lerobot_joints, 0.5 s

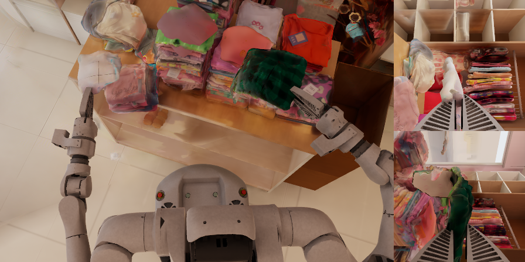R joints -115 -37 48 -116 -27 56 13, 418 -279 402, 76 64 -4, 3 3 100, 18. L joints 113 18 -29 -124 -122 15 0, 497 402 297, 100 -5 -2, 1 -1 100, 9. Camera -49 48 1365, 34 -1 -94, -4 -100 0
{"right_j1.pos": -115.1, "right_j2.pos": -36.9, "right_j3.pos": 48.3, "right_j4.pos": -116.1, "right_j5.pos": -26.7, "right_j6.pos": 55.8, "right_j7.pos": 13.3, "right_grip.pos": 15, "left_j1.pos": 113.1, "left_j2.pos": 18.2, "left_j3.pos": -29.3, "left_j4.pos": -123.7, "left_j5.pos": -121.8, "left_j6.pos": 15.4, "left_j7.pos": -0.1, "left_grip.pos": 8}

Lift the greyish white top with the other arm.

{"right_j1.pos": -115.0, "right_j2.pos": -24.2, "right_j3.pos": 31.2, "right_j4.pos": -134.2, "right_j5.pos": -43.7, "right_j6.pos": 49.4, "right_j7.pos": 12.8, "right_grip.pos": 0, "left_j1.pos": 112.0, "left_j2.pos": 22.1, "left_j3.pos": -39.2, "left_j4.pos": -124.6, "left_j5.pos": -131.8, "left_j6.pos": 15.8, "left_j7.pos": 6.5, "left_grip.pos": 0}
